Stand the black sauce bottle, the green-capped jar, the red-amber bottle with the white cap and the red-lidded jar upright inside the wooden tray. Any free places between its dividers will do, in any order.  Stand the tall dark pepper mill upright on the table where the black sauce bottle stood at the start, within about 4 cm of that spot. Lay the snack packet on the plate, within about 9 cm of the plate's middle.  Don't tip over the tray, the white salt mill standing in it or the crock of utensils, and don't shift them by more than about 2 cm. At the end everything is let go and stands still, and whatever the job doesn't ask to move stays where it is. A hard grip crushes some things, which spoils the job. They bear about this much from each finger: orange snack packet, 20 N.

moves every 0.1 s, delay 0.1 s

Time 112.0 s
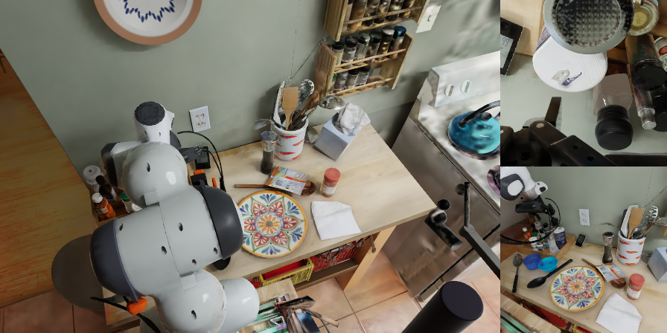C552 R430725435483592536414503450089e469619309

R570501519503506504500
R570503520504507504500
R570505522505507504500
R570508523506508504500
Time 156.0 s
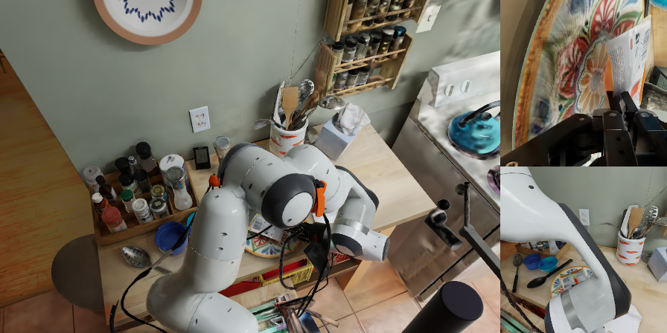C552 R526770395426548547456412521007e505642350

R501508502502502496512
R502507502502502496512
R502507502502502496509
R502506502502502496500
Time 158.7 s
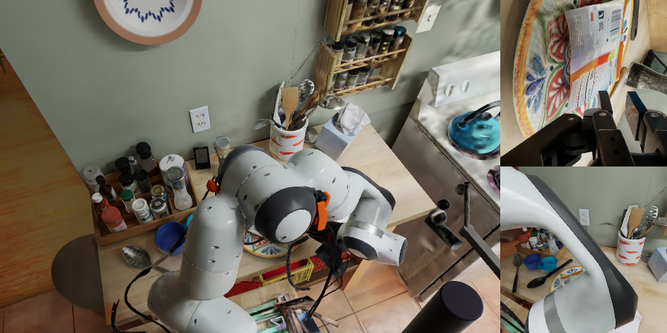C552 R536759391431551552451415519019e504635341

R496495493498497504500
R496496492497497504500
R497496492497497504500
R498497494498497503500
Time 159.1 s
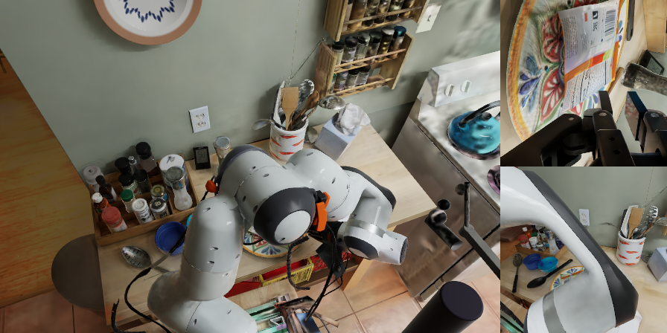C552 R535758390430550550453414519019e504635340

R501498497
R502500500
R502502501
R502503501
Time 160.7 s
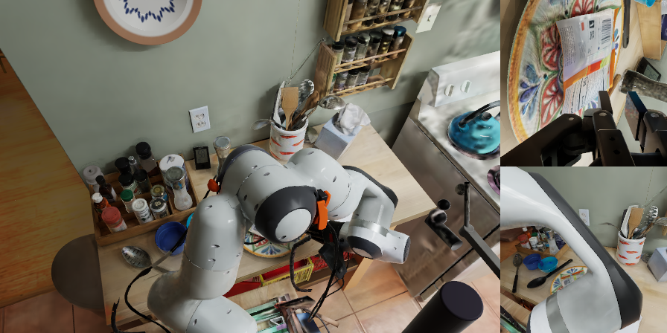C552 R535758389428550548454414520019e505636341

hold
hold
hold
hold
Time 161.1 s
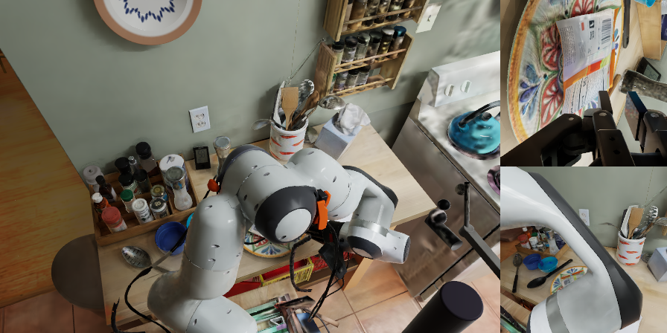C552 R535758389428550548454414520019e505636341

done
